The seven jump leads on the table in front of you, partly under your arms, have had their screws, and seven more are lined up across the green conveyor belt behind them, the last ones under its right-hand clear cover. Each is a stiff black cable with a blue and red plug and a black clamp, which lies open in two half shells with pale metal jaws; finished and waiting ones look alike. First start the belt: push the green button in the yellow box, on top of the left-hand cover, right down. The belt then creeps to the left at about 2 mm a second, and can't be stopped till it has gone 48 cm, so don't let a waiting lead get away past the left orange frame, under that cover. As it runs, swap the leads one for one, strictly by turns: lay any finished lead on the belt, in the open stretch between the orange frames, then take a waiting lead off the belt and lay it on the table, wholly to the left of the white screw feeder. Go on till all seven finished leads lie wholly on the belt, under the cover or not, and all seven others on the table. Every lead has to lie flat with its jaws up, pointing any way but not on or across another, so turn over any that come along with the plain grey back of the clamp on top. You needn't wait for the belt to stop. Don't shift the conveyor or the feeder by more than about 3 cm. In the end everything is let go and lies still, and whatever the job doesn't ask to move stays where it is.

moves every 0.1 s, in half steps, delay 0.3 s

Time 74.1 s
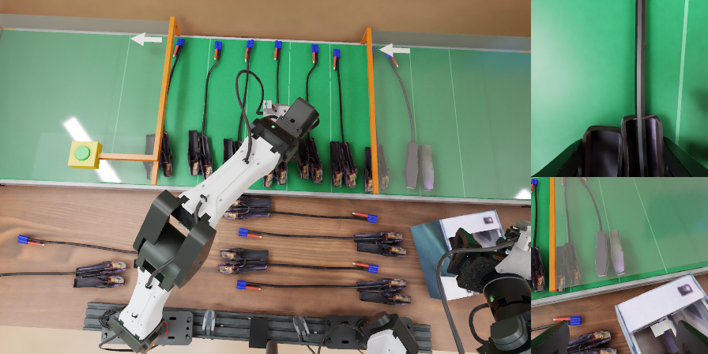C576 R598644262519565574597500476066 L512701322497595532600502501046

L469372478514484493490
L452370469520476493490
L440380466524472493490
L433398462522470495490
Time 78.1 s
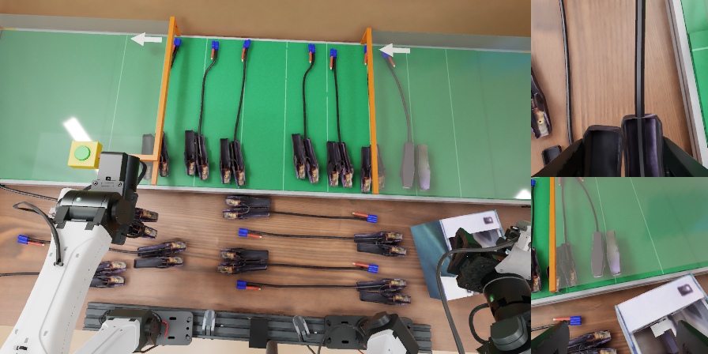C576 R598644262519565574597500476066 L420686275458591505515501599046

L459568491495486484490
L471552490495492488490
L483546491497496490490
L490542497499500492490
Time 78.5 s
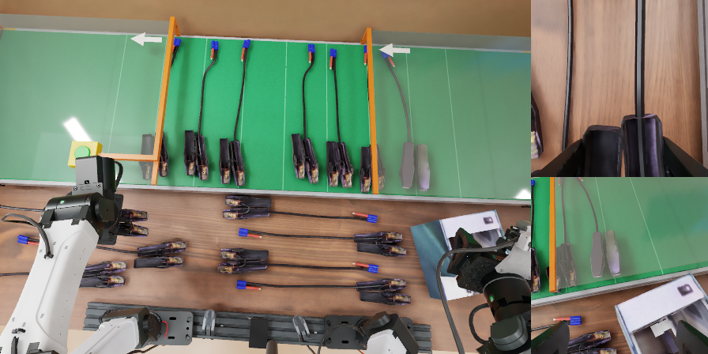C576 R598644262519565574597500476066 L413695274464593501504501600046

L490542495500498494490
L492534495
L494526496
L496520496
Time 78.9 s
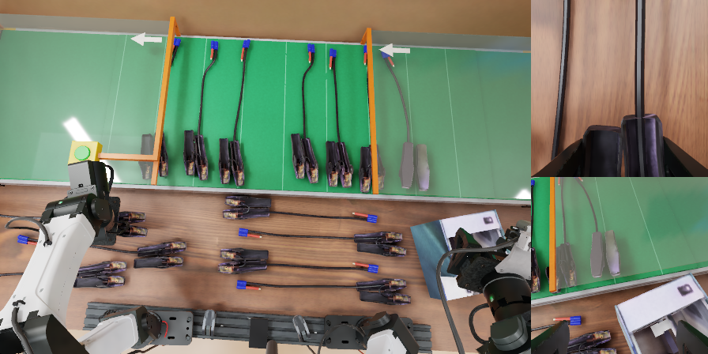C576 R598644262519565574597500476066 L411704274467594499501502600046

L496516496
L496514496
L494512498
L496512496
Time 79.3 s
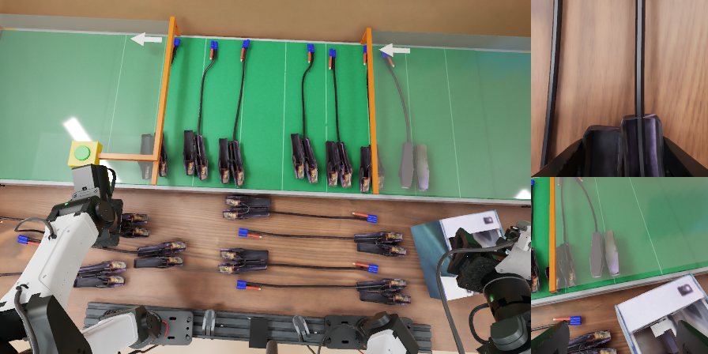C576 R598644262519565574597500476066 L410708273468595499501502600046

L496512498
L496508498
L496502498
L496498498
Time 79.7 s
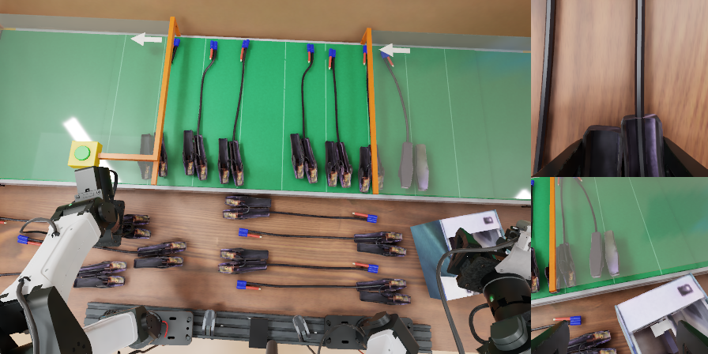C576 R598644262519565574597500476066 L410711273468595499501502600046

L494496500
L494496500
L494496500
L496496500
L498496502
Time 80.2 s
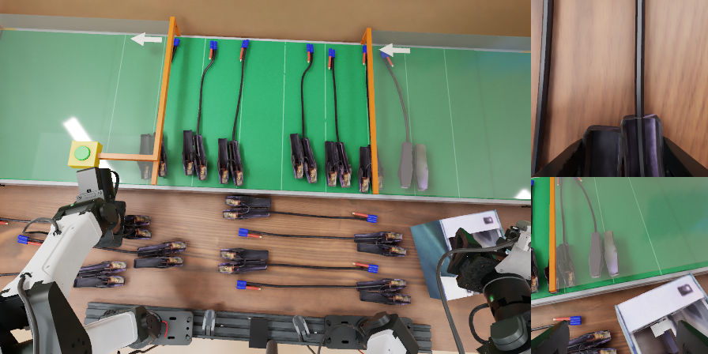C576 R598644262519565574597500476066 L410712273468595498501502600046

L498496502
L498496502
L500496502
L500496502
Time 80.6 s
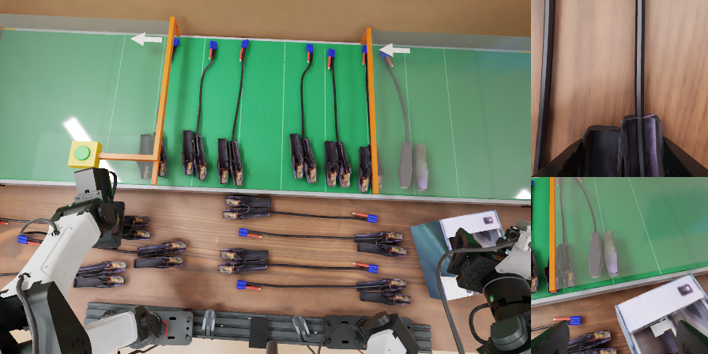C576 R598644262519565574597500476066 L410712273468595498502503600046

L500496502
L500496502
L500496502
hold
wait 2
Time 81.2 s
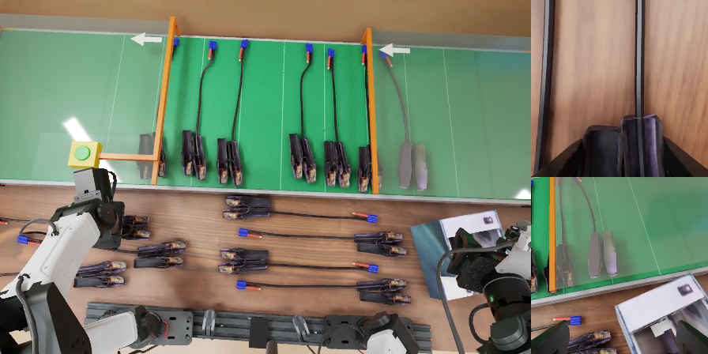C576 R598644262519565574597500476066 L410712273468595499502502600046

hold
L498492506502500500518
L497486514506500502518
L495472520508500501512
L494462524510500501500
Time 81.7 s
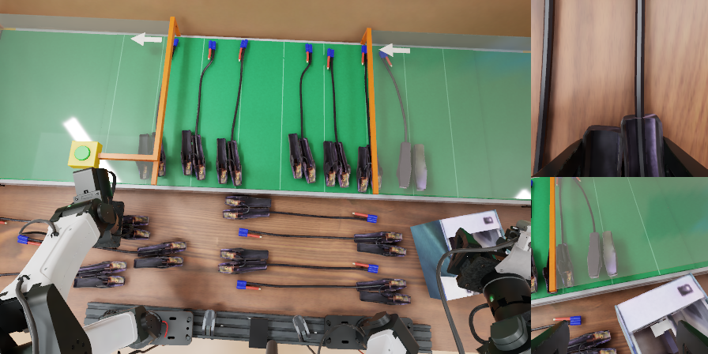C576 R598644262519565574597500476066 L410711273468595499502502600050

L496444524508500501500
L497432518506502502500
L513430509504514500500
L526432502502526498500
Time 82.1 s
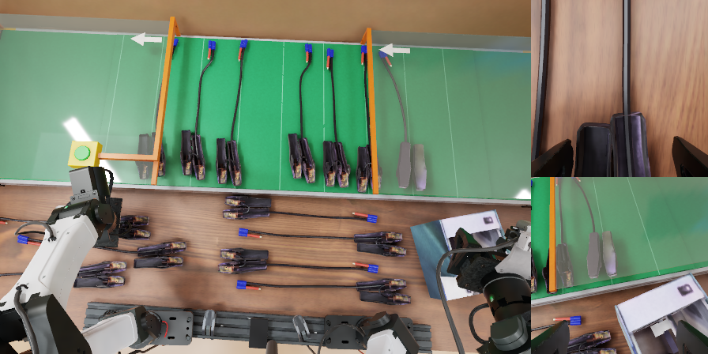C576 R598644262519565574597500476066 L409707275467594503502498600063

L544454493496540496500
L554472491494550494500
L560484490492554493500
L559490486490556493500
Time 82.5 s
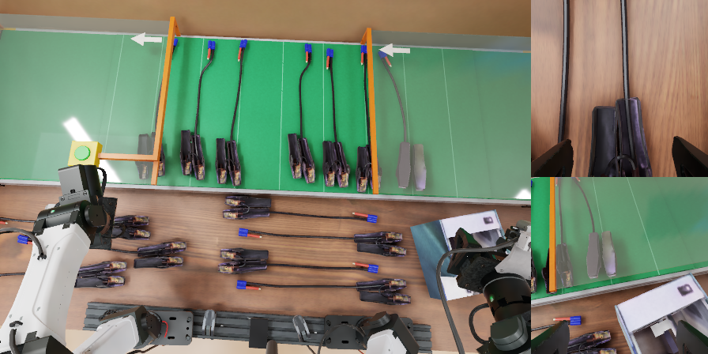C576 R598644262519565574597500476066 L412696273468594506510497599063

L561498482488558493500
L561500480488560493500
L561500480486560495500
L561498480486560495500
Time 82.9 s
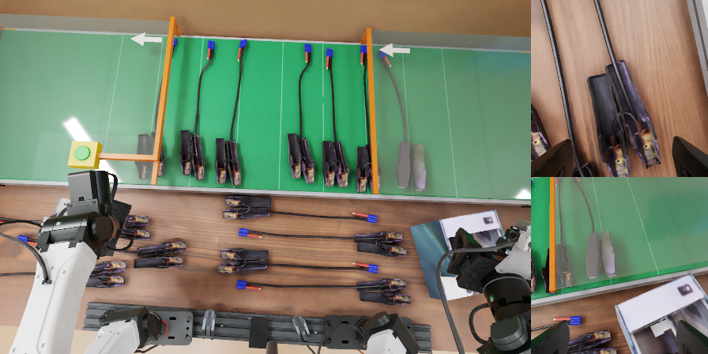C576 R598644262519565574597500476066 L420692272472595513536498593063

L561494486490558497500
L560488490492558497500
L560484492494558496500
L560478496496558496500
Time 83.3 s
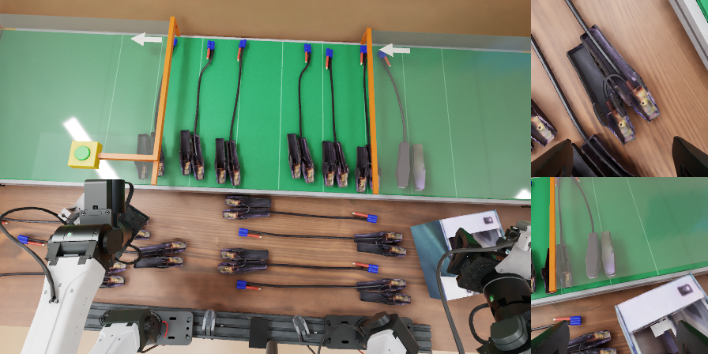C576 R598644262519565574597500476066 L430690270478596517562500579063

L562476498496558496500
L564474498496558496500
L564476498496558498500
L562480494496558498500
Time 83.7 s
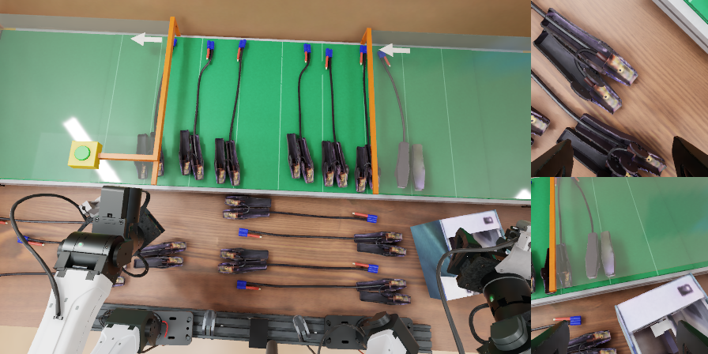C576 R598644262519565574597500476066 L438688268484597520582501558063

L560484492496556498500
L560486490496556498500
L562486490496558498500
L562488490496558498500
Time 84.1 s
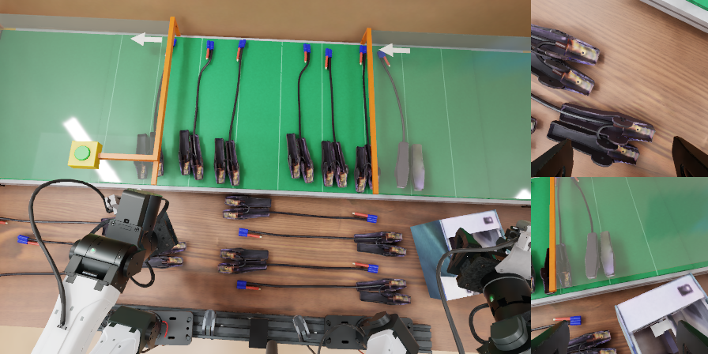C576 R598644262519565574597500476066 L447686266490597522595502532063

L561490488498558498500
L561492488496556500500
L561496488498556500500
L559498488498556500500
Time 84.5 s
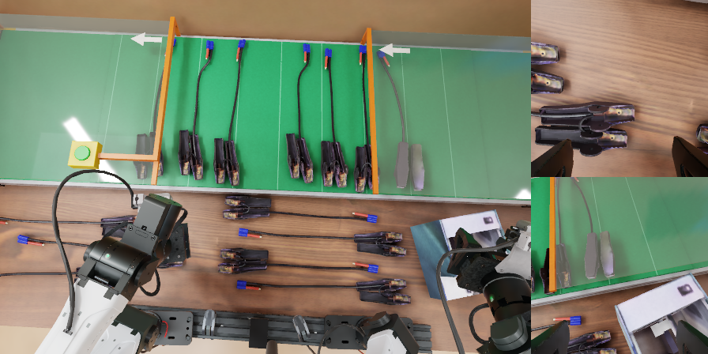C576 R598644262519565574597500476066 L456686264497597522600503503063

L562500490498558498500
L564500492498558498500
L566502492498558498500
L566502492498558498500
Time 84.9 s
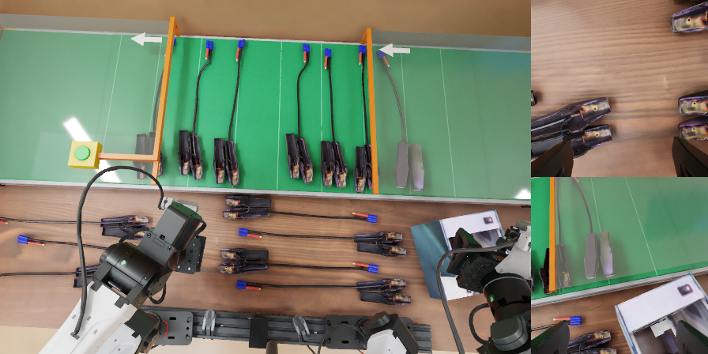C576 R598644262519565574597500476066 L464686262502597523597504475063

L566502492498558498500
L568500492500558498500
L570500492500560496500
L569500490500560496500
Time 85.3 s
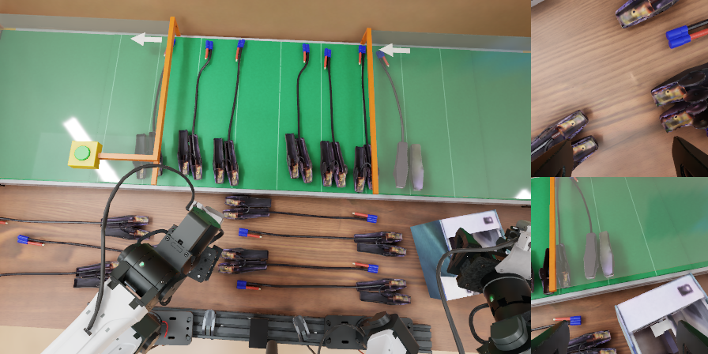C576 R598644262519565574597500476066 L472688260508598521586504449063

L567502490500560496500
L569502488500560496500
L569502488500560494500
L569504488500560494500
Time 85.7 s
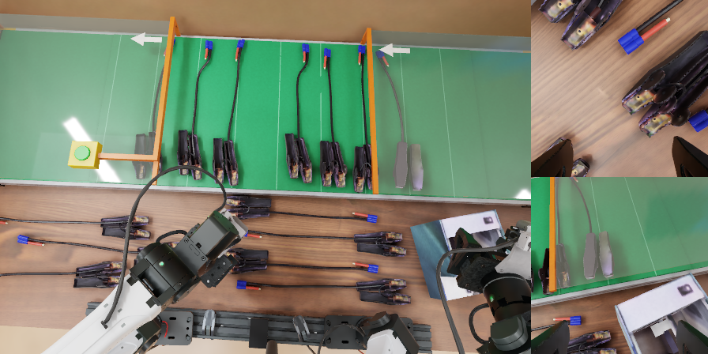C576 R598644262519565574597500476066 L481689258514597519568504427063

L569506486500560494500
L571508484500562494500
L571512484499562492500
L571516484497562490500
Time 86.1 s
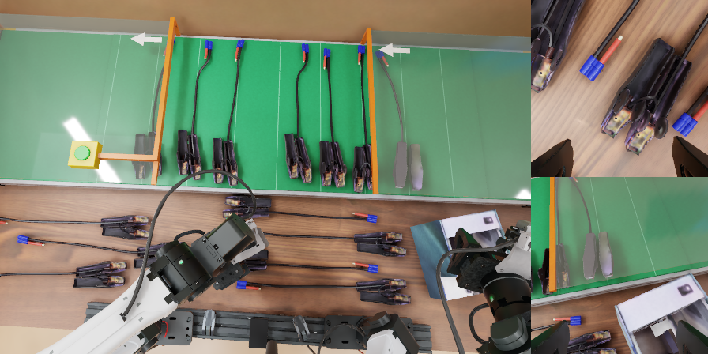C576 R598644262519565574597500476066 L490691257520597515545504411063

L563522484497556490500
L555522485498548492500
L541518485496536494500
L529520486496526496500
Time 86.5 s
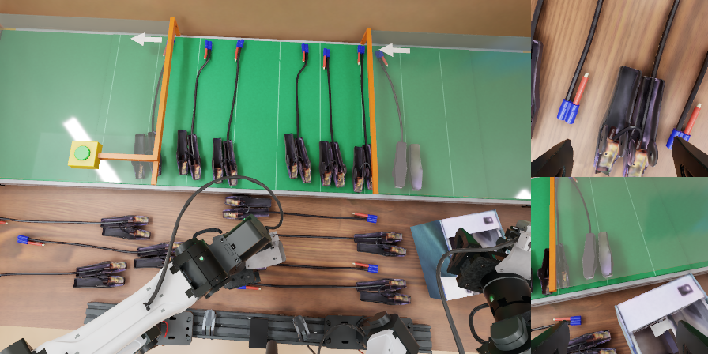C576 R598644262519565574597500476066 L498694255527596509519504402063

L523520489496518496500
L517524487494512496500
L511530483492510501500
L505534482490510503500
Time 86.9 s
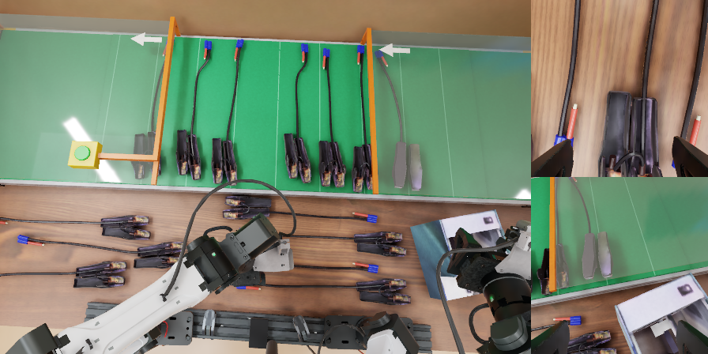C576 R598644262519565574597500476066 L503696255531595508507506400063

L503534482490508503500
L503534482492508502500
L503528482492506502500
L501524482490506503500
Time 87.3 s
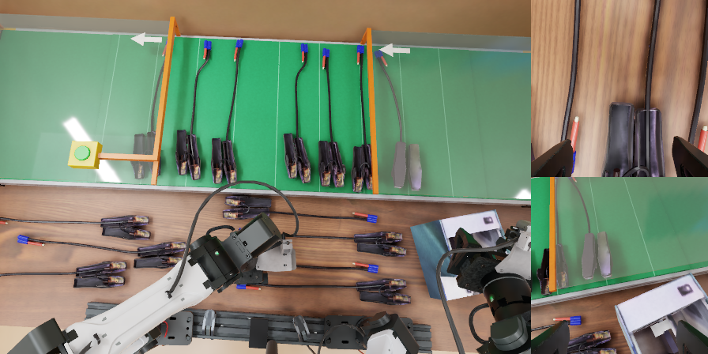C576 R598644262519565574597500476066 L504698256532595507505506400063

L501518482492506502500
L503518484492506502500
L503518484492506502500
L503516484492506502500
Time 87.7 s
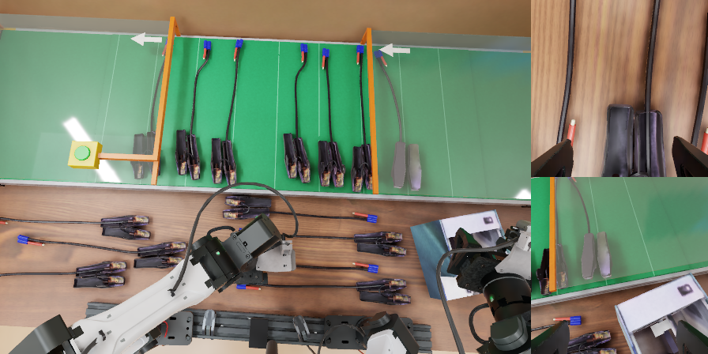C576 R598644262519565574597500476066 L504700255532595507504506400063

L501512486494504502500
L501508490
L502504494
hold
hold
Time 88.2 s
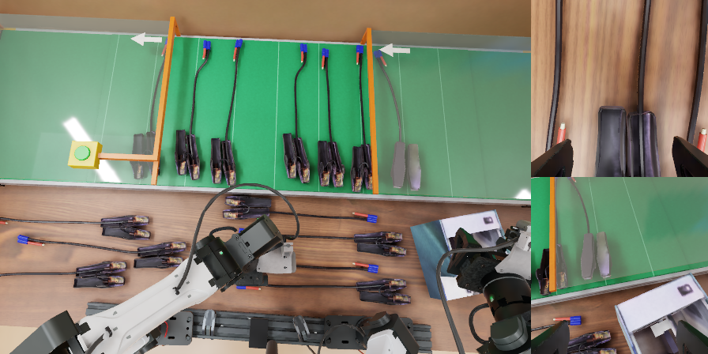C576 R598644262519565574597500476066 L504702254531595504502503400063

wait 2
L498516500
L496528500
L492530499
L492526499
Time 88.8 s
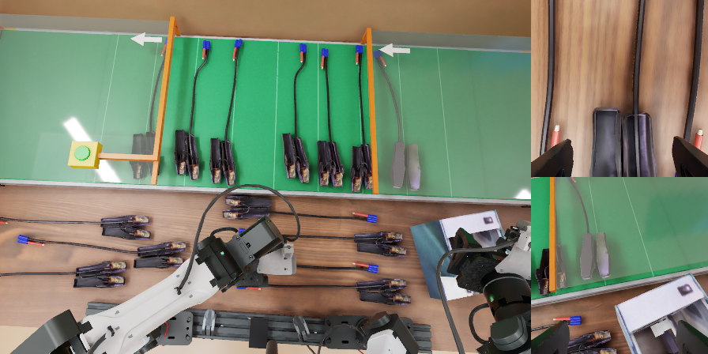C576 R598644262519565574597500476066 L505702253532595504502503400063

L496522502
L496522502
L494520500
L494516500
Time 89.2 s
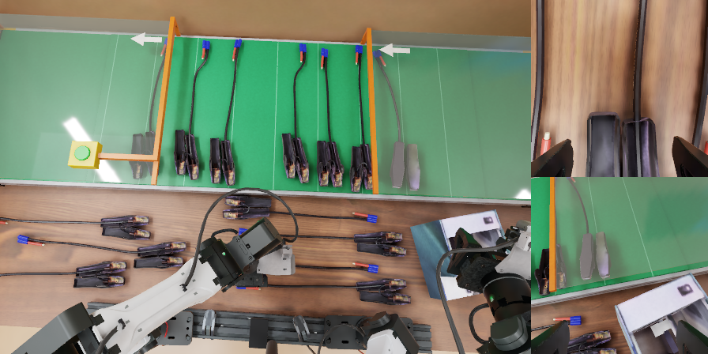C576 R598644262519565574597500476066 L504707253531595503502503400063

L496516502
L496514502
L496512502
L496510502
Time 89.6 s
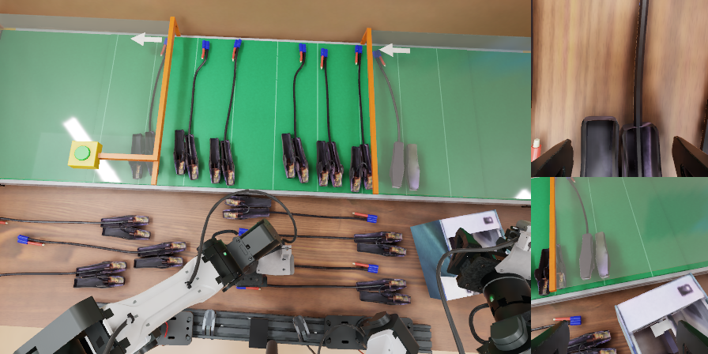C576 R598644262519565574597500476066 L504710253531595503502503400063

L496506502
L496504502
L498502504
L498500504
